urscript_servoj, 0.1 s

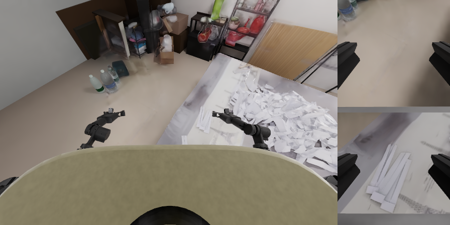R joints -99 77 100 -99 25 45 -12, 597 -399 280, 73 3 -68, 2 -100 -3, 78. L joints -81 -91 105 -99 19 45 -21, 605 405 284, 74 1 -67, 1 -100 0, 78. Torso joints 433. Base. Camera 119 0 1046, 53 0 -85, 0 -100 0
servoj([-1.7356, 1.3461, 1.7439, -1.7223, 0.4305, 0.7849, -0.2136]) # right
rq_move(0) # right
servoj([-1.4113, -1.5905, 1.8278, -1.7280, 0.3367, 0.7776, -0.3717]) # left
rq_move(0) # left
set_torso([0.433])
set_base([0.000, 0.000, 0.0000])

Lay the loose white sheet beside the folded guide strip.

set_base([0.002, 0.000, 0.0070])
